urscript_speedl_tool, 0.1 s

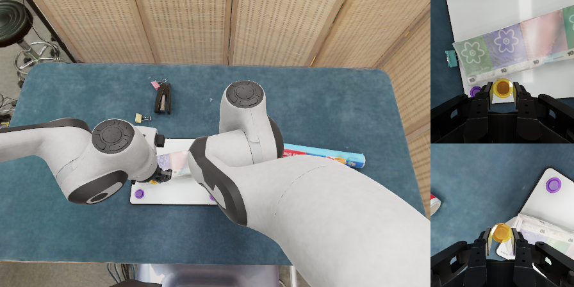R 55 739 254, 0 100 0, -88 0 -47, 27. L -179 749 179, 0 100 1, 99 0 -10, 27. Camera 839, 0 93 36, 100 0 0

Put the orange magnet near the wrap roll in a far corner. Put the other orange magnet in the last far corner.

speedl(in_tool([-0.066, 0.019, -0.010, -0.01, -0.03, 0.36]), a=5) # right
rq_move(255) # right
speedl(in_tool([0.075, -0.048, -0.007, 0.00, -0.03, 0.00]), a=5) # left
rq_move(255) # left
